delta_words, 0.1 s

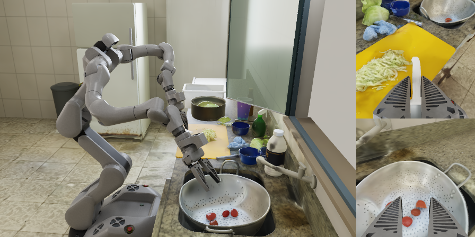R 139 692 1116, 53 74 -42, -61 0 -79, 69. L 36 688 1715, 35 82 -45, -78 -1 -62, 26. Camera 920, 0 34 94, 100 0 0

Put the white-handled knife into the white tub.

R tipaway 0 open 1 L right 19 up 24 away 26 tipaway 1 ccw 2 close 6
